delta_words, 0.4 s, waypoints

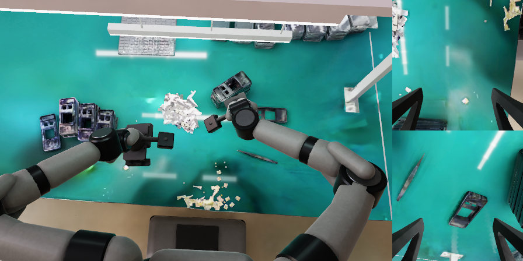R 154 1032 367, 21 97 9, -34 -1 94, 75. L -135 1007 260, 26 96 -3, -4 -2 -100, 75. Camera 1169, 1 95 31, 100 -1 0

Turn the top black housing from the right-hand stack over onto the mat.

R left 42 down 12 away 117 tipaway 3 ccw 16 tipright 8 open 1 L right 11 down 1 away 25 tipright 13 open 1
